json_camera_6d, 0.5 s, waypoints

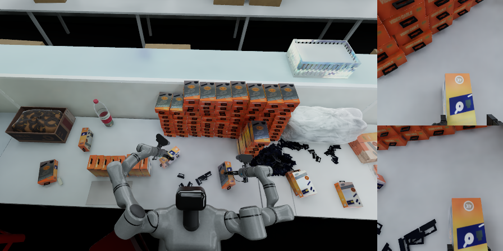R 269 324 1325, -39 26 88, 92 13 37, 46. L -136 210 1393, 33 24 91, 69 61 -40, 65. Camera 1395, 0 -54 -84
{"right": {"position": [0.269, 0.324, 1.325], "rotation": [0.020, -0.957, 0.288, 0.919, 0.132, 0.372], "gripper": 0.046}, "left": {"position": [-0.136, 0.210, 1.393], "rotation": [0.651, -0.759, -0.036, 0.685, 0.607, -0.404], "gripper": 0.065}}

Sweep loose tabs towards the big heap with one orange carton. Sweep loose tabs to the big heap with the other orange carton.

{"right": {"position": [0.107, 0.341, 1.310], "rotation": [-0.184, -0.945, 0.271, 0.873, -0.030, 0.487], "gripper": 0.030}, "left": {"position": [-0.159, 0.199, 1.354], "rotation": [0.657, -0.754, -0.027, 0.686, 0.612, -0.394], "gripper": 0.065}}
